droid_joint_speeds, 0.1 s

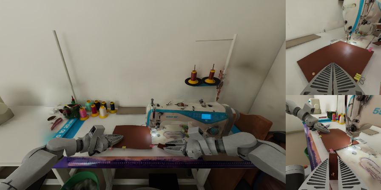R joints -87 -51 0 -116 27 -22 48, 311 -109 47, 39 77 -50, 89 -45 0, 24. L joints 82 42 2 -105 -24 19 -39, 401 160 20, 60 -66 -44, -75 -67 -1, 0. Base. Camera -124 24 583, 89 0 -45, 0 -100 0

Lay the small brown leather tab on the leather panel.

[0.00, 0.10, -0.08, -0.23, 0.00, -0.24, -0.28, 0.83, 0.00, 0.00, 0.00, 0.00, 0.00, 0.00, 0.00, 1.00, 0.000, 0.000, 0.00]
